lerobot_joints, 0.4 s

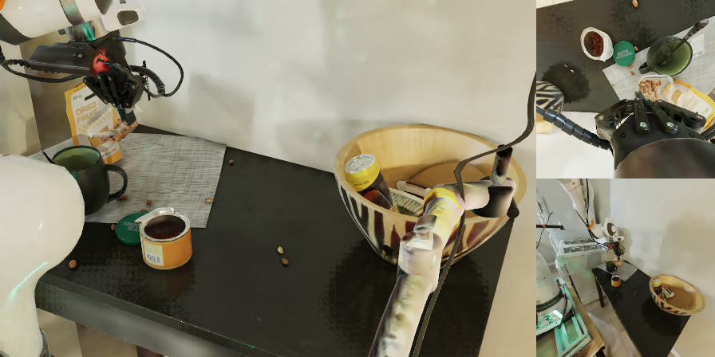R joints 11 8 3 -129 -20 142 43, 546 102 186, 13 -18 -98, 26 96 -15, 3. Camera -431 -441 761, 81 24 -54, 28 -96 0
{"j1.pos": 11.1, "j2.pos": 8.2, "j3.pos": 2.8, "j4.pos": -129.4, "j5.pos": -20.4, "j6.pos": 141.5, "j7.pos": 43.4, "grip.pos": 3}

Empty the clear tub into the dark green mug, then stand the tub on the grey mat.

{"j1.pos": 11.7, "j2.pos": 5.7, "j3.pos": 2.9, "j4.pos": -132.3, "j5.pos": -22.3, "j6.pos": 143.5, "j7.pos": 45.3, "grip.pos": 0}
